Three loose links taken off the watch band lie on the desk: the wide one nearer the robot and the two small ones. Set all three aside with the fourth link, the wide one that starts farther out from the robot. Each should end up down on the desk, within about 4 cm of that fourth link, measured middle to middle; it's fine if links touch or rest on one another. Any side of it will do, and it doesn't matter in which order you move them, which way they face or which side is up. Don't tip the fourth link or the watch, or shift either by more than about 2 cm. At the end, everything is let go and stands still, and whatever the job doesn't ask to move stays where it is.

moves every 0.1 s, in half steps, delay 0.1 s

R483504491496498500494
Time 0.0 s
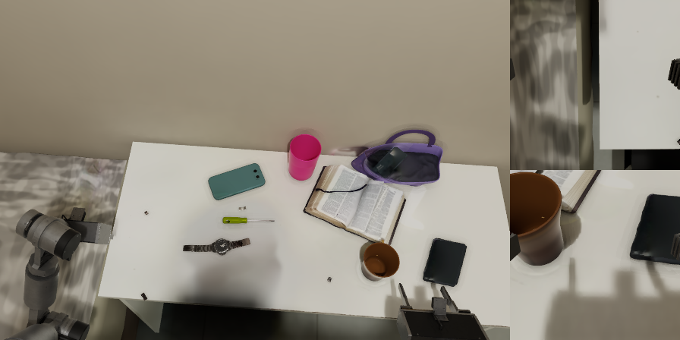C562 R602771321506561579600499493092e606752199 L404770354502596528599501490092e392754299

R465504487492496499494 L502504494
R434514473476490498481 L502504494
R407520461462486497483
R393520466452482496475
R390522473446480496481
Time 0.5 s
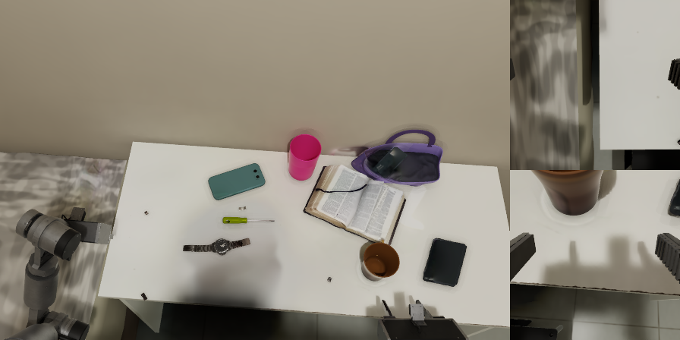C562 R584777311502582557600496503064e597760222 L404770354502596528599501490092e392754299

R393524512444478496474
R402524552443478494481
R420522583447480494479
R436522599452482496486
R451522586468488497493
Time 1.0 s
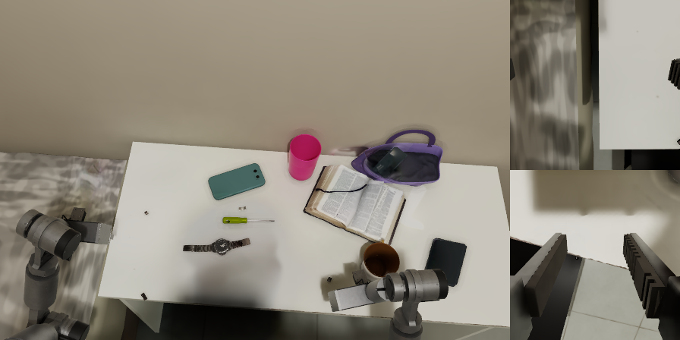C562 R561786324499600507598500522030e579761270 L404770354502596528599501490092e392754299

R457522570484492497500
R469522543494496498500
R480518524
R491510511
R496500506
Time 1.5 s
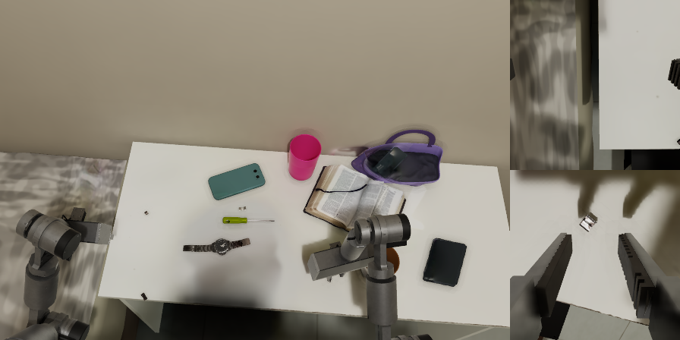C562 R554791333500600499597500525028e573754282 L404770354502596528599501490092e392754299

R498496504
R498496504
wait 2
R500502500500490500500
R500506500500482500500
R498510500500466500500
R498512500500450500500
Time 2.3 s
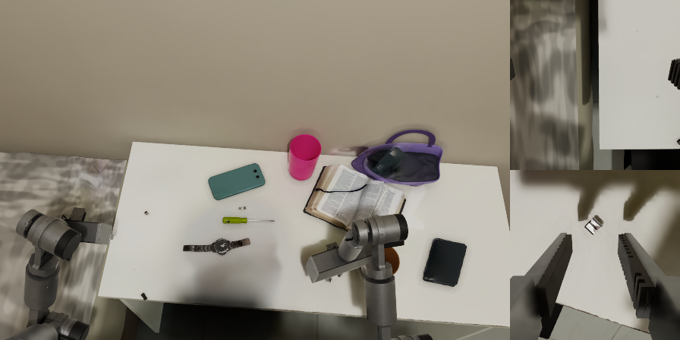C562 R553792333500600499593500536028e574755282 L404770354502596528599501490092e392754299

R500512500500444500500
R500512500500440500500
R498512500500440500500
R498512500500442500500
R500512500500452500500
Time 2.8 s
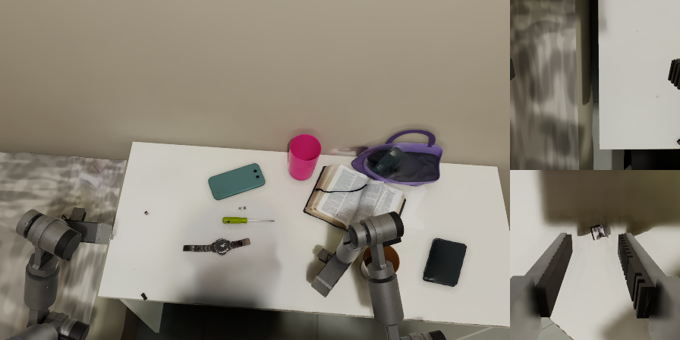C562 R553796333499600499561501579028e581755283 L404770354502596528599501490092e392754299

R500510500500462500500
R498514500500480500500
R500520500
R500512500
hold
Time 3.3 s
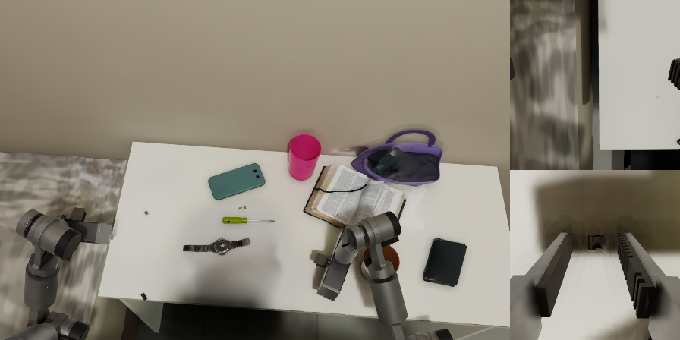C562 R553799333499600500542501591028e584755283 L404770354502596528599501490092e392754299

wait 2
R502500500
R504502500
R506502500
R504502500
R502502500
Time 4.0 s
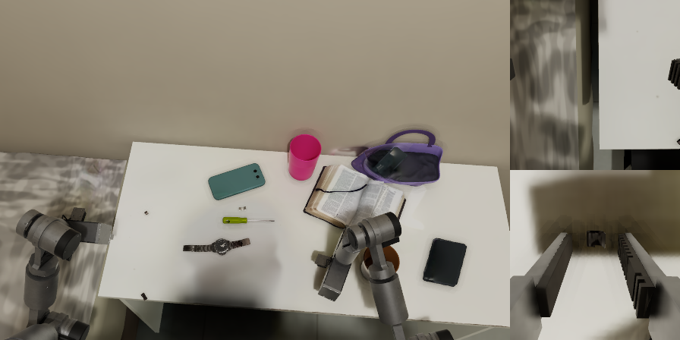C562 R554800334500600499542501591028e585756283 L404770354502596528599501490092e392754299

R500504500
R500504500
R502504500
R500504502
R500504500
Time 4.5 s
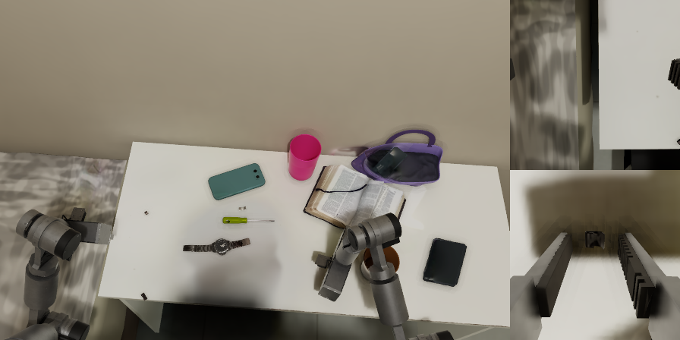C562 R554800334499600500542500591028e585756282 L404770354502596528599501490092e392754299

R500504500
R500504500
R500500500
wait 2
R502498500
R502496500
hold
R502498498500500500472
R500498500500500500472
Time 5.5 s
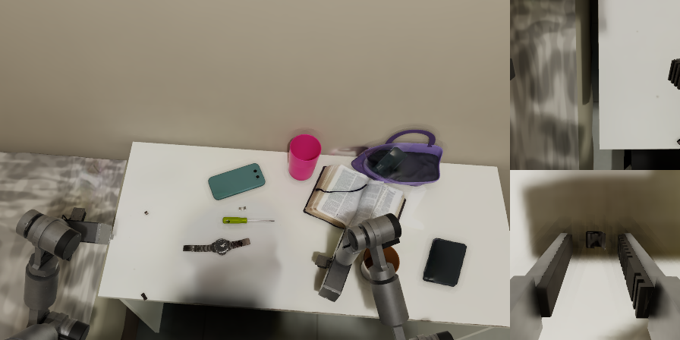C562 R554800334500600500542500591017e585756282 L404770354502596528599501490092e392754299

R500500500500500500482
R500500500500500500490
R500500500500500500490
R500500500500500500490
R500492500
R500484500
R500470500
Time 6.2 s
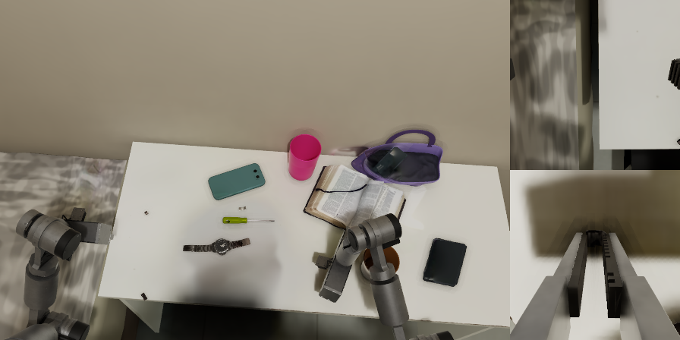C562 R554800333500600499542501591010e585756283 L404770354502596528599501490092e392754299

R500460500
R500476502
R500494500
hold
hold
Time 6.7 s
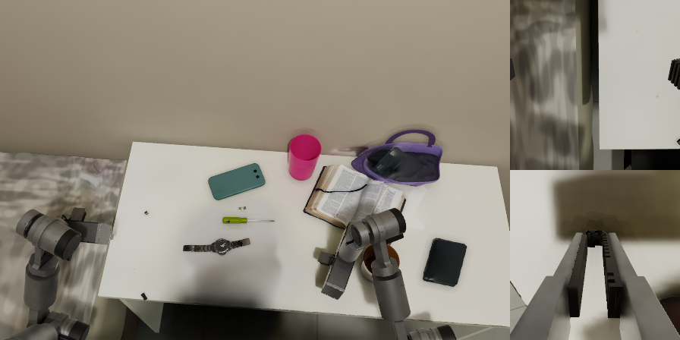C562 R555794333500600500542500591010e584753287 L404770354502596528599501490092e392754299

hold
R491484509500502502490
R481466518502502504490
R452458548507506509490
R425458572509508515490
R409474587512510521490
R401490592514512525490
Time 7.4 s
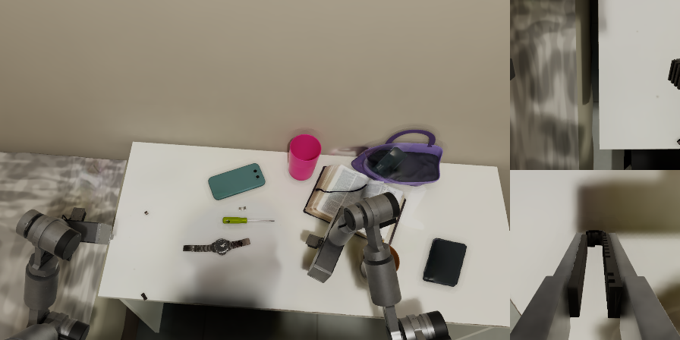C562 R540786348489599506548500588010e577747292 L404770354502596528599501490092e392754299

R399496592516514525490
R401498594516514525490
R401500594514512521490
R403500590512510519490
R418506577507506513490
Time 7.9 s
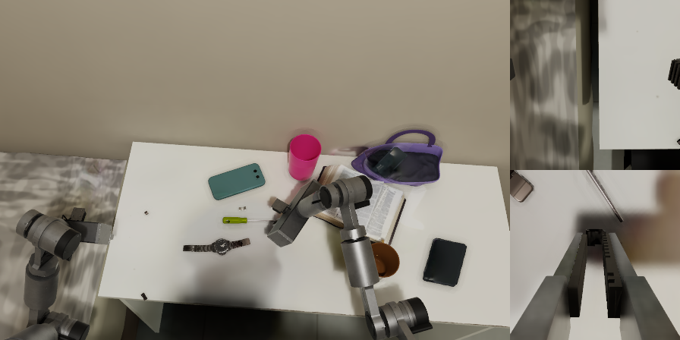C562 R514786372470593521558500581010e566740297 L404770354502596528599501490092e392754299

R433516563505502508490
R455520542
R476520522
R491512509
hold
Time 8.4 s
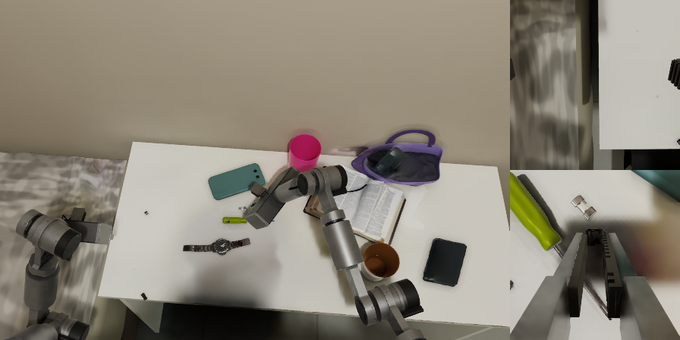C562 R504791382467592523559501581010e561731302 L404770354502596528599501490092e392754299

hold
hold
R496518504
R494538506
R496540504
R498534502
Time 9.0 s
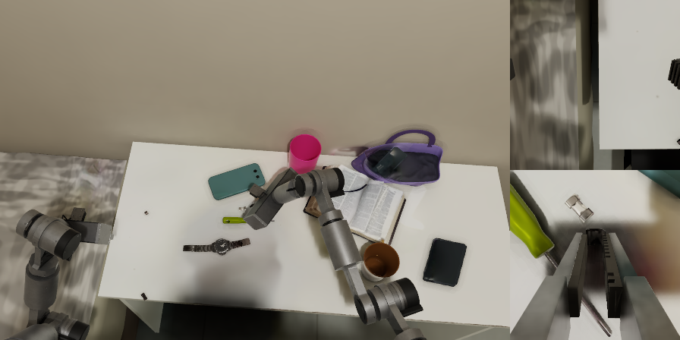C562 R503796383467592524559500581010e560731303 L404770354502596528599501490092e392754299

R498520500498502500514
R500506500498502500511
R500500500500500500506
hold
hold
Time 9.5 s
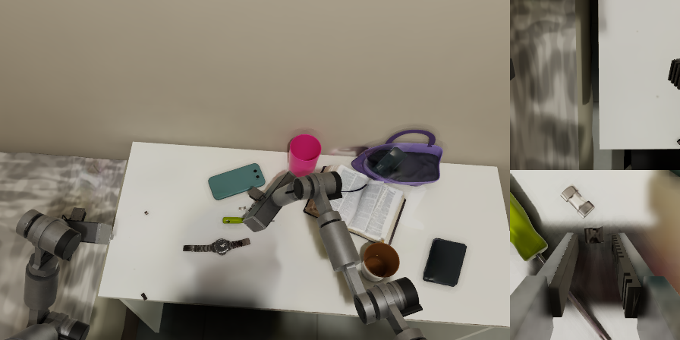C562 R503799383467592523559501580021e560730303 L404770354502596528599501490092e392754298

hold
hold
R500484500 L509506489498494500492
R500468500 L520514478496490498492
R521442488 L541528457490474497476
R538422477502502500500 L557540439484458495479
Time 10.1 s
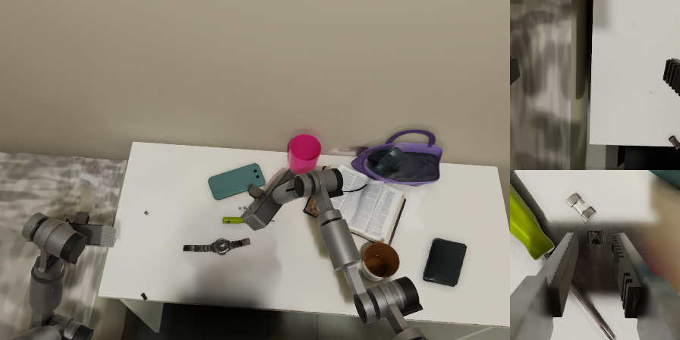C562 R503794382467592523559501581021e561732302 L407773351501597525600500497082e396756296

R569440458508514503500 L563544433481450493468
R590462443512526505500 L565544433479446494476
R601480434512532505500 L567546431477446494468
R601482436515534507500 L567546431479448494477
R599486438517534507500e528570401 L557542439486462495487
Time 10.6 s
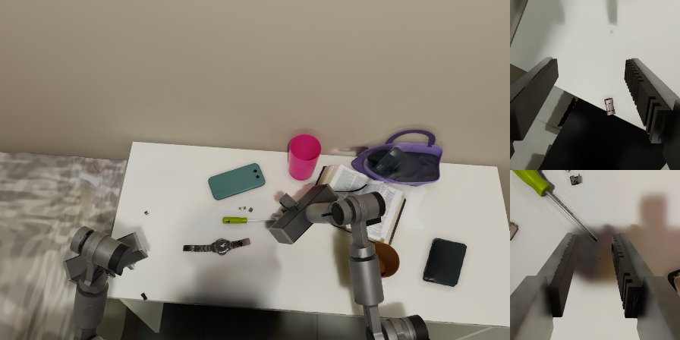C562 R525779369470586541576496565021e570751285 L425785331499600506587498550031e417761285

R598486440515532507500e525558404 L548538450490476497500
R580488448510524505500 L532530467494488498500
R565490457508518503500 L519522480
R544492472504510502500 L507512491
R529496482502506500500 L502504496
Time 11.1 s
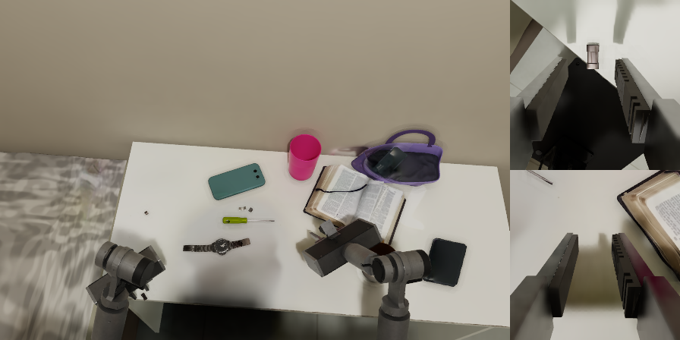C562 R544776356476581554588494548021e576762268 L433792323500600500581500559028e425762275

R515498491 Le512498495
R504502498 Le512498497
R500500500
hold
hold
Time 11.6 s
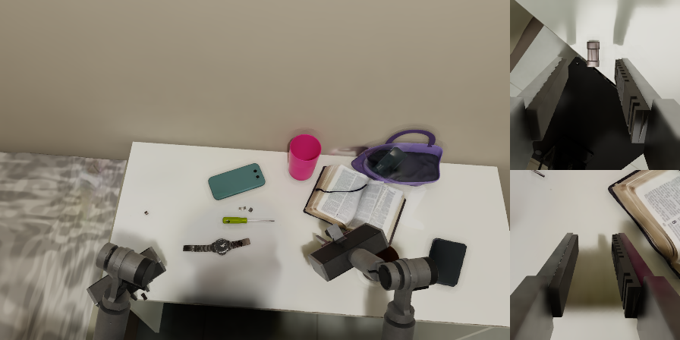C562 R546775356477580555588493547021e577762266 L433792323500600501581500559028e425762274

hold
L500512502
L498528504500502500500
L498528502
L498524500
L500514500
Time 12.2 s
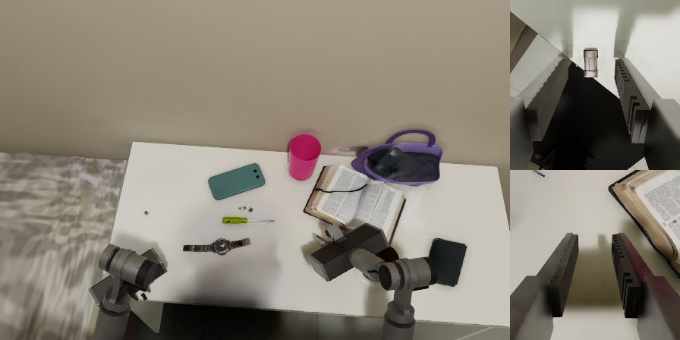C562 R546775356477580555588493547021e577762266 L433797324500600501581499558028e424763272

L500504500
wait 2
L500502500
hold
L500504500
L500506500
L500506500
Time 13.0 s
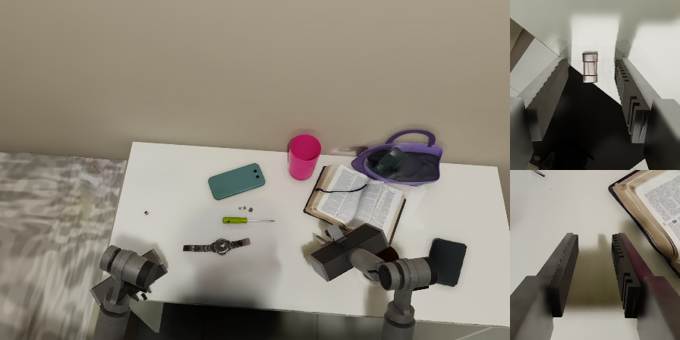C562 R546775356477580555588493547021e577762266 L433799324500600501581499558028e424764271

L500504500
L500504500
L500504500
L500504500
L500506500
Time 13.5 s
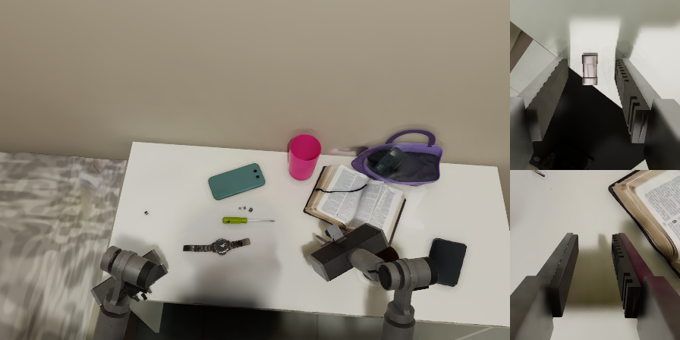C562 R546775356477580555588494547021e577762266 L433800324500600501581500558028e423764270

L500506500
L500504500
L500504500
L500506500
L500506500
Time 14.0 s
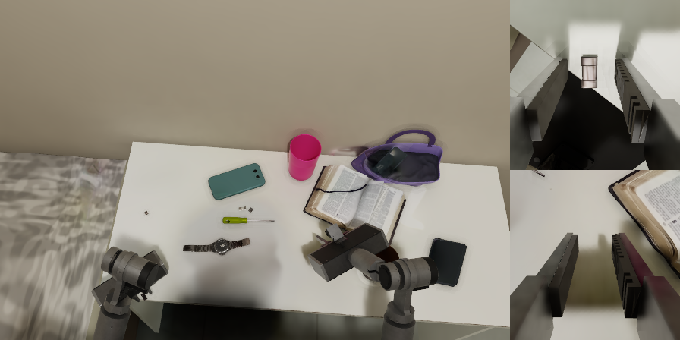C562 R546775356477580555588494547021e577762266 L433801324500600501582499558028e423764269

L500500500
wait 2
L500498500
L500496498
hold
L500500500500500500472
L500500500500500500472
L500500500500500500482
L500500500500500500492
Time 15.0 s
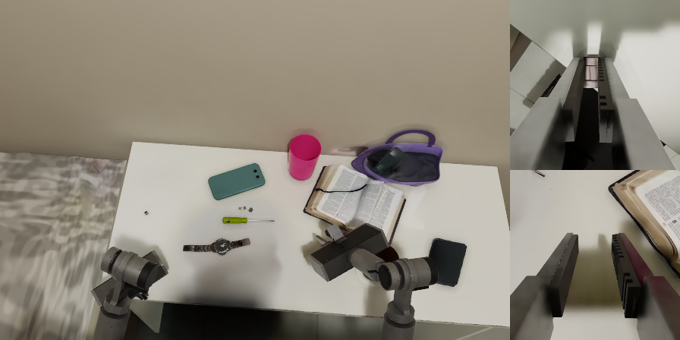C562 R546775356477580555588494547021e577762266 L433801324500600501581499558008e423764270

L500500500500500500492
L500500500500500500492
L500492500
L500484500
L500470500
L500460500
L500476502
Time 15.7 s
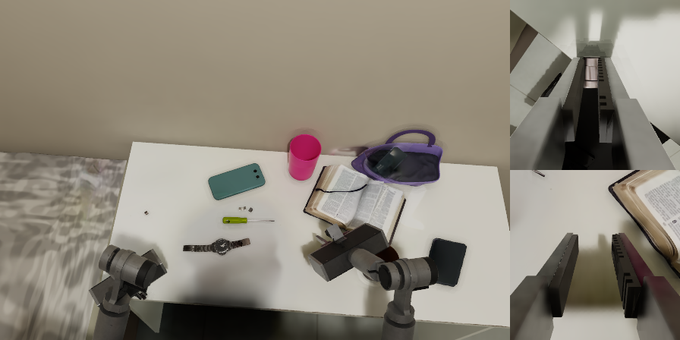C562 R546775356477580555588494547021e577762266 L433796323500600500581500558008e424763272

L500494502
hold
hold
L507486508502502500492
L515470515502504502492
L537460541506512504492
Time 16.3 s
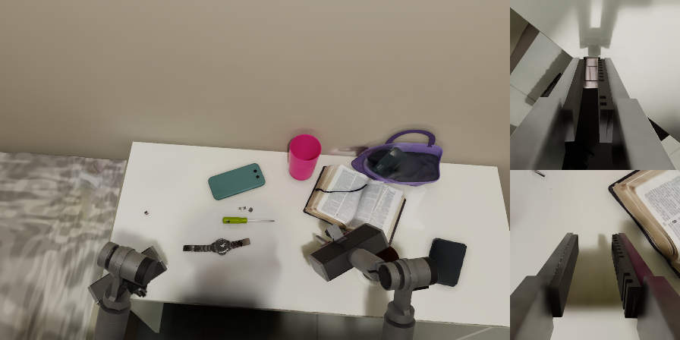C562 R546775356477580555588494547021e577762266 L434791325500600501582499557008e427761277

L555456564510518503492
L571470581514526503492
L579486590516530505492
L582494594519532507493
L582496594519534507493
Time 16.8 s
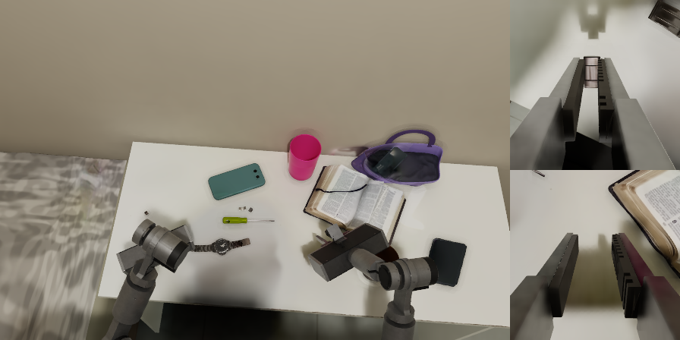C562 R546775356477580555588494547021e577762266 L452785346496599515594498535008e432754289

L581498592519532507493
L581498592519530507493
L579498590514526505493
L577496588512522503493
L564500573508514501493
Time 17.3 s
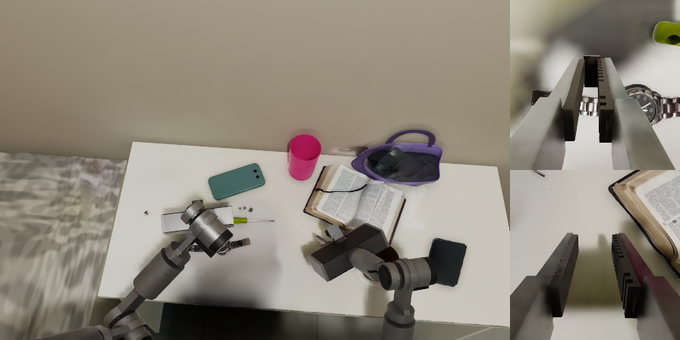C562 R546775356477580555588494547021e577762266 L474785370497595530600500509008e436745300

L553504558504506502493
L535508539
L522510524
L509508509
hold
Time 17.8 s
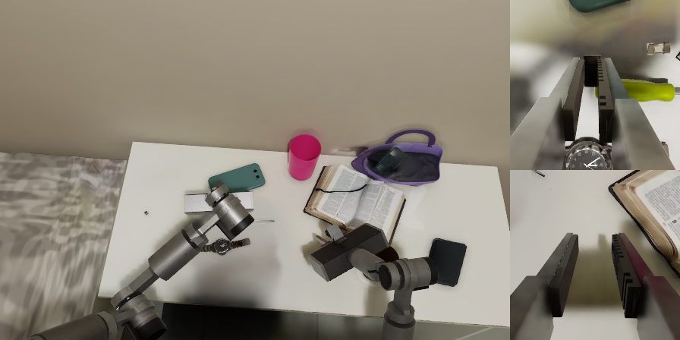C562 R546775356477580555588494547021e577762266 L482788379497595531600501506008e440738306

Le492500507
Le492500507
hold
hold
hold
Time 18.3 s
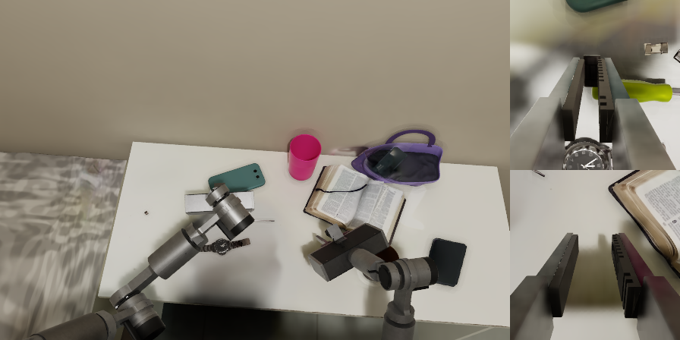C562 R546775356477580555588494547021e577762266 L482788379497595531600501506009e440737307

L513508513
L526516526
L539530539
L546542547
L528536530
L511526511
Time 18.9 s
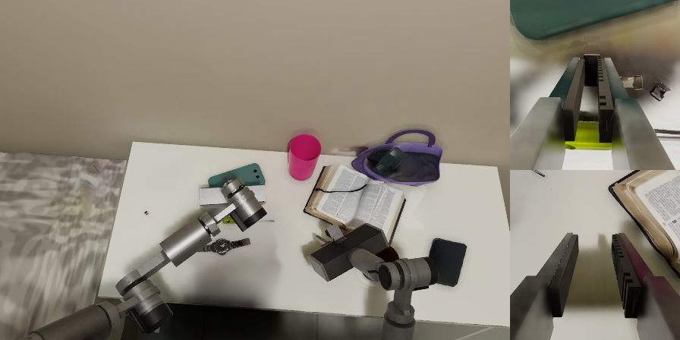C562 R546775356477580555588494547021e577762266 L490795388497595532600501506008e444728312

L502516502500500500514
L500506500500500500511e487498511
L500502500500500500506e487498511
hold
hold
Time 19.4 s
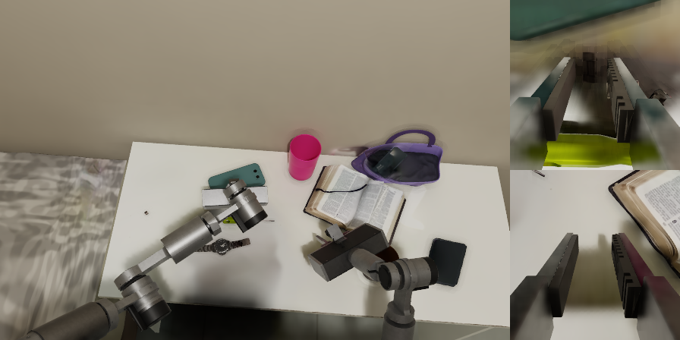C562 R546775356477580555588494547021e577762266 L491799388497595531600501506020e444726313

hold
hold
hold
L498480500
L498458500
L462440497496506500500
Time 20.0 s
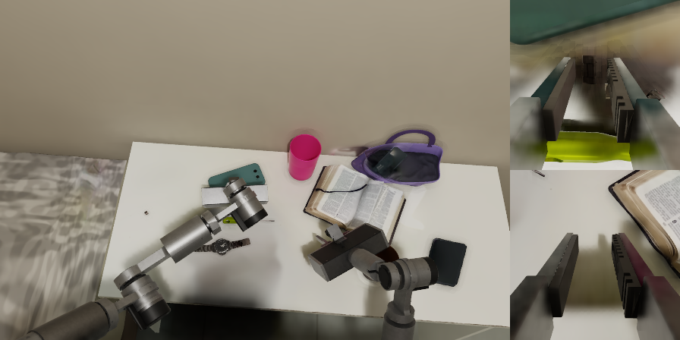C562 R546775356477580555588494547021e577762266 L491794388498595532600501506020e441727314

L425430492490510501500
L389458489484516501500
L372488484480522502500
L362502483476524504506
L364502485476524504506
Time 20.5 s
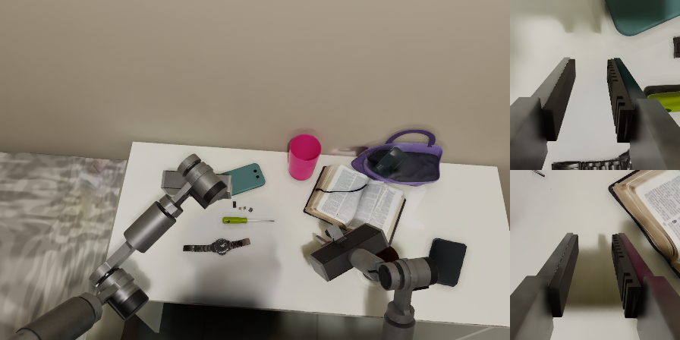C562 R546775356477580555588494547021e577762266 L466785385500598519599502490021e427732318

L365504487478522504506
L366506484480520502500
L391518487486514501500
L411530491492508501500
L445534492
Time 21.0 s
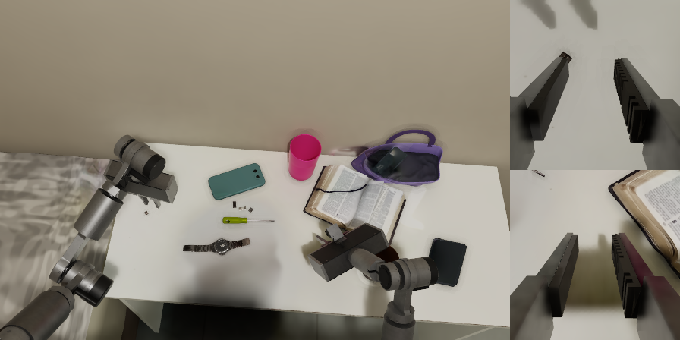C562 R546775356477580555588494547021e577762266 L432789381500600501596500471028e407734321

L470530496
L488516497
L496504498
hold
hold
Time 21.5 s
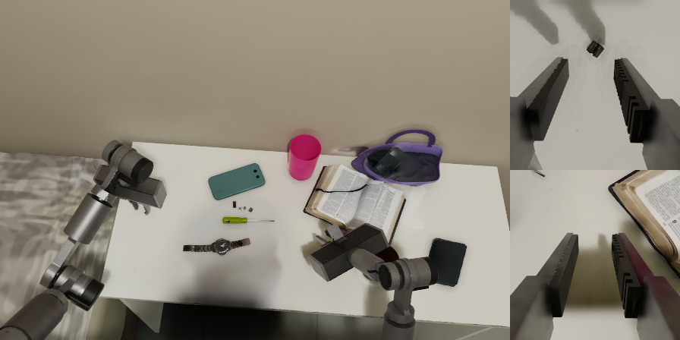C562 R546775356477580555588494547021e577762266 L428792380500600501596501471028e402736319

hold
L502504500500510502500
L502508502500520500500
L502510502500538500500
L502512502500552500500
L502512502500558500500
L502512502500562500500
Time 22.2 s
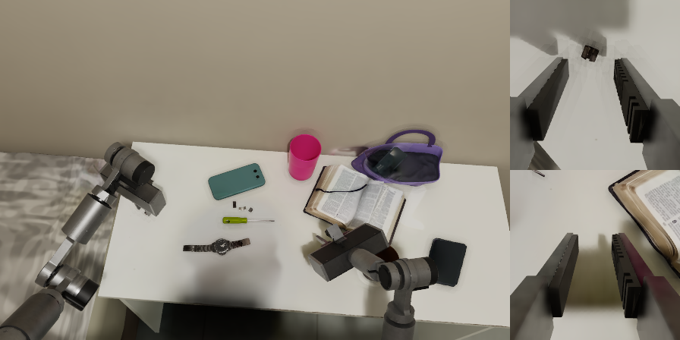C562 R546775356477580555588494547021e577762266 L429795381500600501581501441028e400736320

L502512502500552500500
L500512500500540500500
L500514500500524500500
L500516502500510500500
L500510500
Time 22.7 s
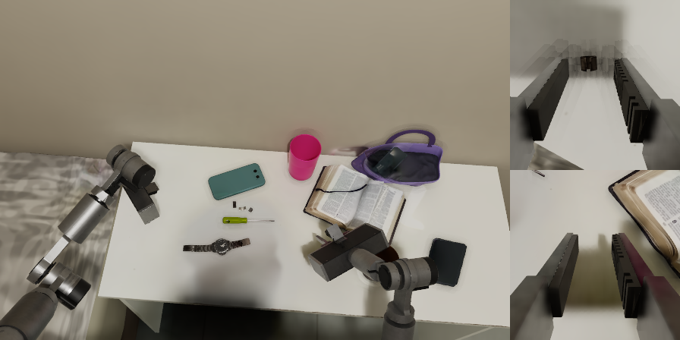C562 R546775356477580555588494547021e577762266 L429798381500600501554501416028e397734321

hold
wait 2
L500502500
L502504500
L500504500
L500504500
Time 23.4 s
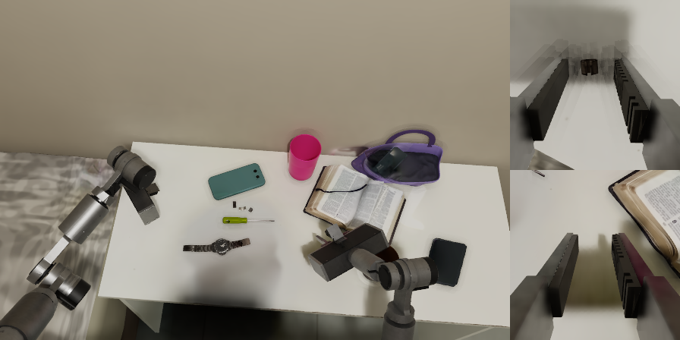C562 R546775356477580555588494547021e577762266 L429799381500600501553501415028e397734321

L500504500
L500504500
L500504500
L500504502
L500504502
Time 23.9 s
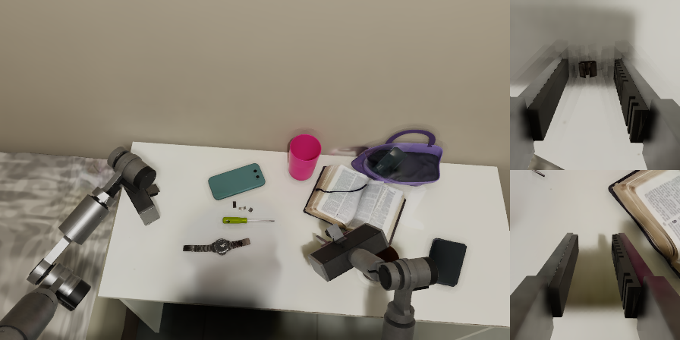C562 R546775356477580555588494547021e577762266 L429800381500600501553500415028e397735320

L500506500
L500506500
L500504500
L500500500
hold
L500500498
L500498498
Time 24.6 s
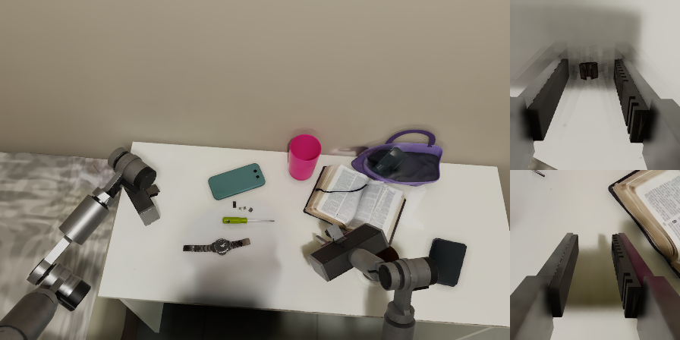C562 R546775356477580555588494547021e577762266 L429801381500600501553501415028e397735320

hold
L500500500500500500473
L500500500500500500473
L500500500500500500483
L500500500500500500491
